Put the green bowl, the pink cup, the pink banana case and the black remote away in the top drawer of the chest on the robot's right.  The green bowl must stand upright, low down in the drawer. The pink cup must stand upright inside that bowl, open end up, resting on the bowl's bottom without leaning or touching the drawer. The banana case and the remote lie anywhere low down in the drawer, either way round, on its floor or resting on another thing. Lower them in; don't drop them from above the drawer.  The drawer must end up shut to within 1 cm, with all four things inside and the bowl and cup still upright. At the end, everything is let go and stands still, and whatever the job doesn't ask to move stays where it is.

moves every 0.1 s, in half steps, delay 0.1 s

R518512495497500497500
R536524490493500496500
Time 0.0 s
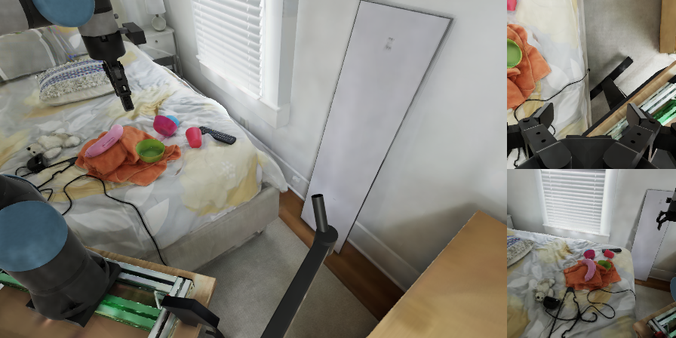C542 R421583404501600499552499415085

R568548481486500492500
R596570475481498488500
R630594464476498484500
R655612457470498481500
R673624452467498479500
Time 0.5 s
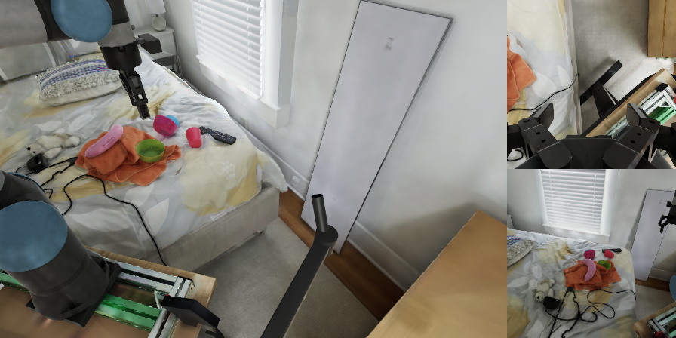C542 R433590401506599492553490415085

R685632450463498476500
R690636447463498476500
R690638445461498476500
R691638443461498476500
R691640443461498476500
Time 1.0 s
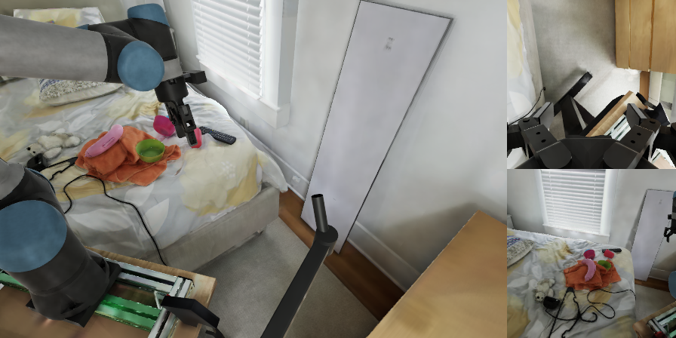C542 R461609395519595475551469420085

R691640443461498476500
R691640443463498476500
R691638443463498476500
R691638443463498476500
R691638443461498476500
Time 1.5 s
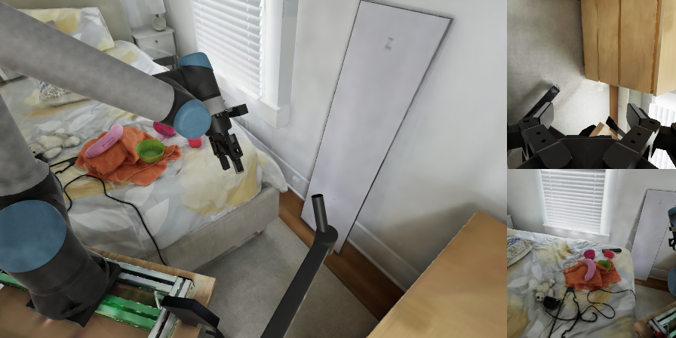C542 R490629387532585458546448428085

R690638445461498476500
R690638445461498476500
R690638445461498476500
R690638445459498475500
R690638445456498472500
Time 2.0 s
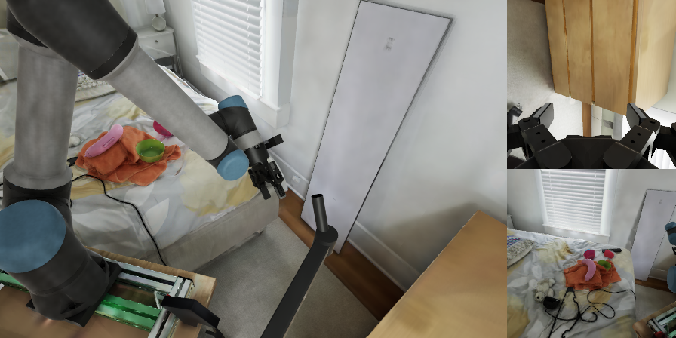C542 R520649380543570443539429441085

R690636441449496468500
R687634436441496461500
R684632424448498465500
R679630414456500472500
R671626398467502477500
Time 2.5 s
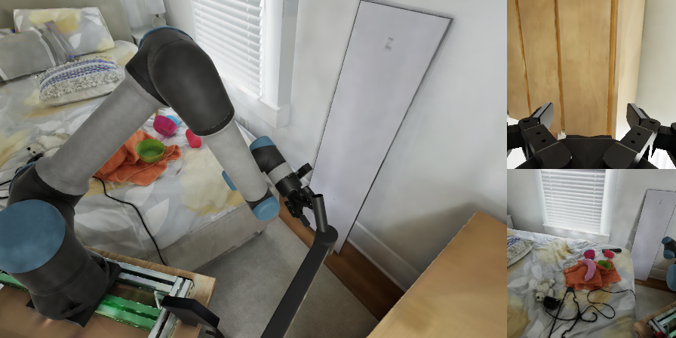C542 R550668372555545430525411463085

R667622384474502484500
R658610366476502484500
R650600351477502485500
R631584352477502485500
R613572355477502485500
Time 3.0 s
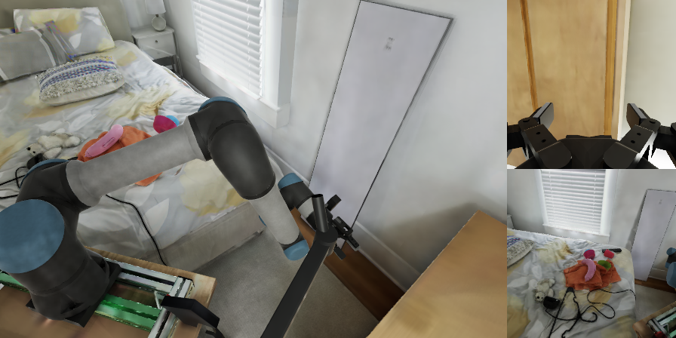C542 R576685355558529424515404476085

R590558377481502488500
R569546398482500490500
R544532430487500494500
R524522457493500496500
R511516476
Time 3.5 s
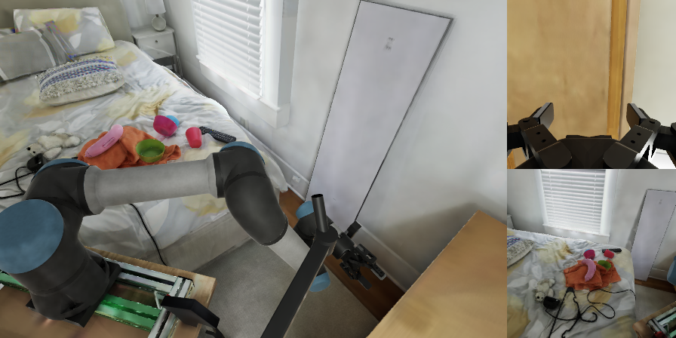C542 R590692338560517422509402485085

R503512489
R500510494
R497510495
R497508497
R497506497
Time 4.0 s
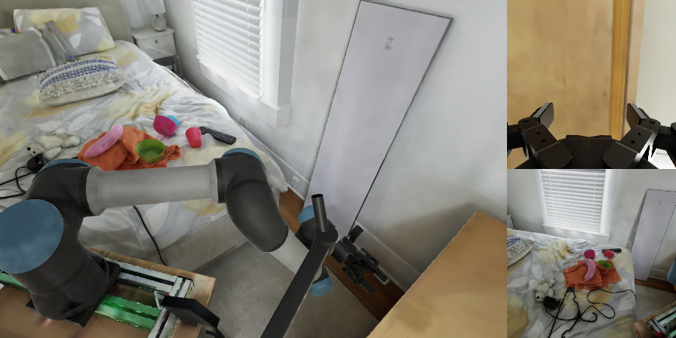C542 R591693336560516421508401486085

hold
hold
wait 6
R512504487
R523510473
R533516462
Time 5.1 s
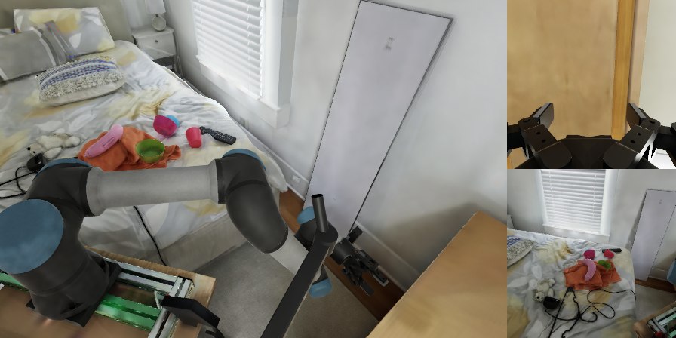C542 R591694335560516421508401486085

R537522453
R534522456
R531518459
R528514464
R524510468
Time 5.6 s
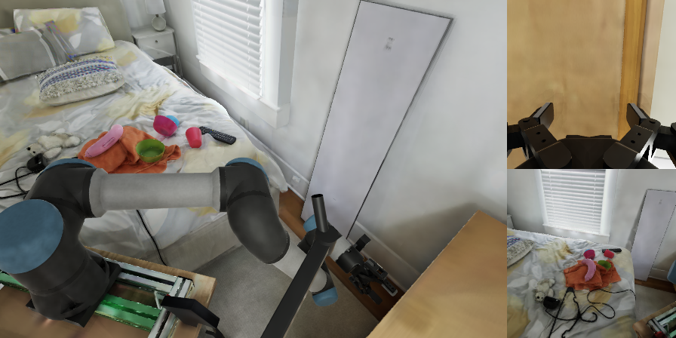C542 R596696329560516421508401486085

R524508470
R521506471
R517506478
R511506485
R507510490
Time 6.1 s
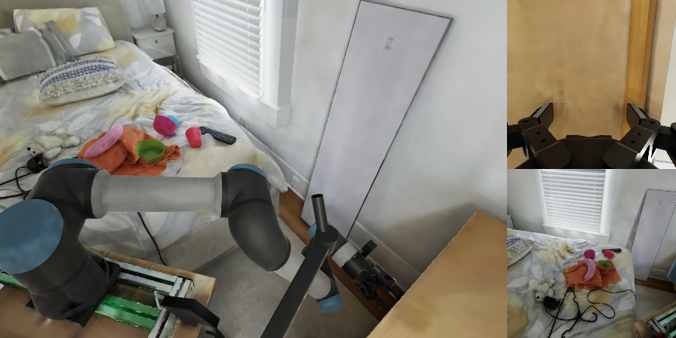C542 R599697325560516421508401486085

R504512495
R501516496
R501518498
R501516498
R500514500
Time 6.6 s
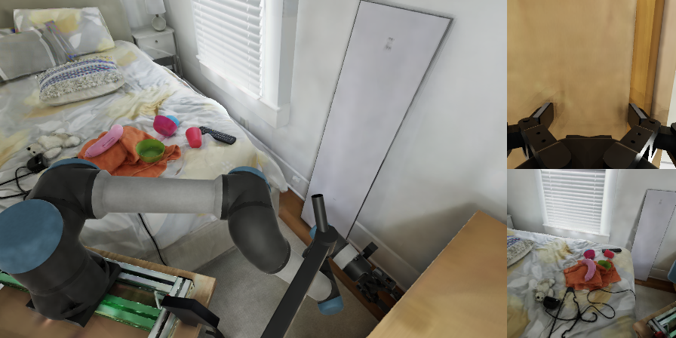C542 R600698324560516421507401486085

R500514500
R498514499
R498514499
R498514499
R498514499
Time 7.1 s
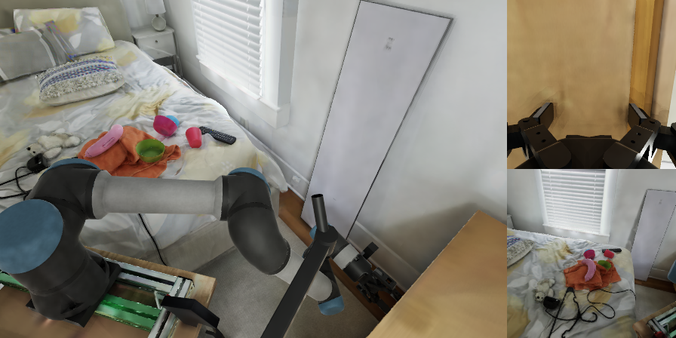C542 R600698324560515421507401486085

R498514499
R488512513
R477512527
R460512548
R446510567
R431510588
R419510603
R411508615
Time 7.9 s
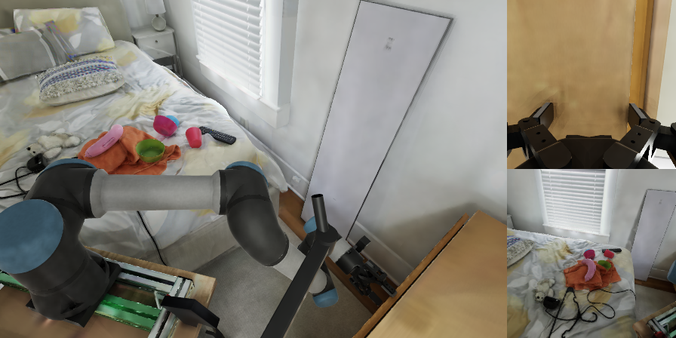C542 R595698331560515421507401486085

R404508621
R401508627
R398508628
R398508630
R398508630
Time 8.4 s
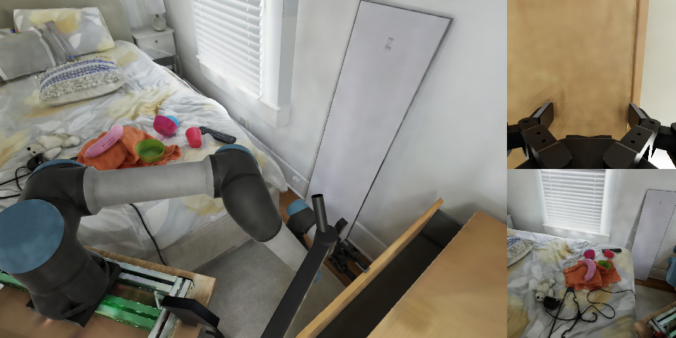C542 R582698349560516421507401485085

R401506627
R402506623
R412506611
R419508601
R433508584
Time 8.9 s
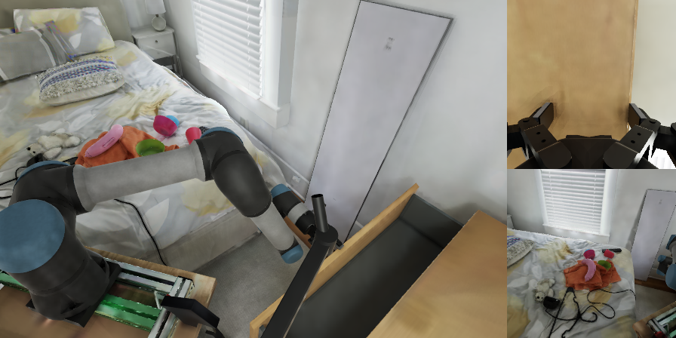C542 R568697367559516421507401485085

R444508569
R458508548
R472508529
R483508516
R489510507
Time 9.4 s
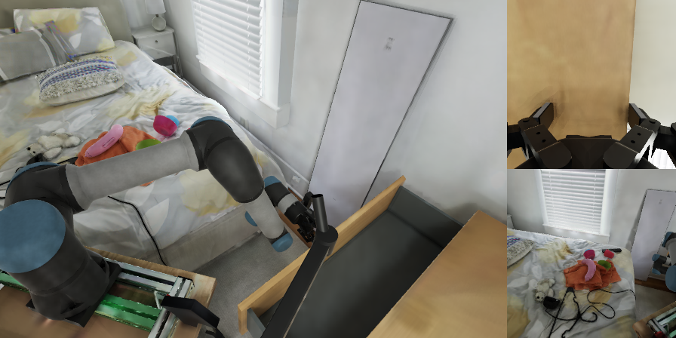C542 R561697377560516421507401486085

R493510504
R493510502
R493510502
R496510501
R488492513
R482474524501496502500
R471456546506492502500
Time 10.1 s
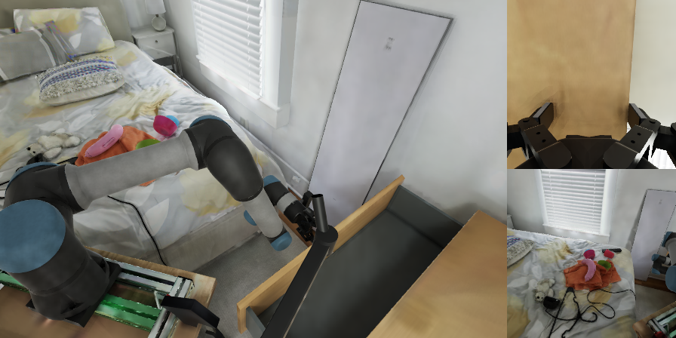C542 R560697377560516421507401486085

R466442565513488500500
R451430585523482499500
R437424602532478497500
R408416618542474498500
R381410631552470499500
